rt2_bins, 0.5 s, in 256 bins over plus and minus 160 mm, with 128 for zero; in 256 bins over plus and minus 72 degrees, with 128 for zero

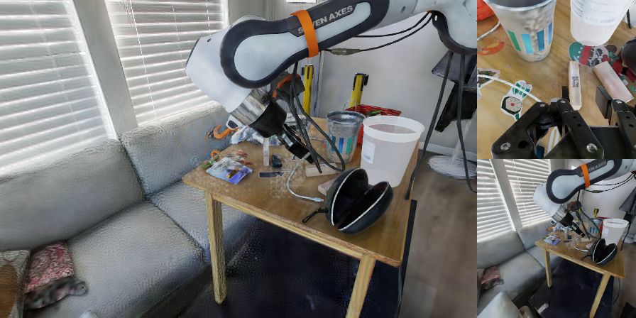R 474 150 63, -40 -59 -70, -84 55 1, 39. Camera 149 598 345, 71 -52 -47, -62 -79 -6

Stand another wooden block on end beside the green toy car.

0 122 118 106 128 128 128 178
